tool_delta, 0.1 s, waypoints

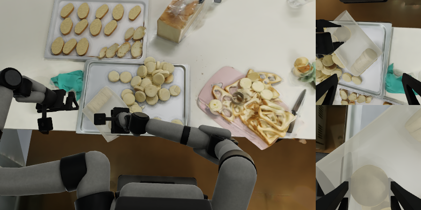R -167 1167 336, -45 89 8, -5 -11 99, 48. L -321 1002 348, 32 95 -1, -95 32 3, 89. Camera 1204, 1 94 34, 100 -1 0

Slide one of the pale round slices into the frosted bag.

R500499499501500500501 L500500500500500500500
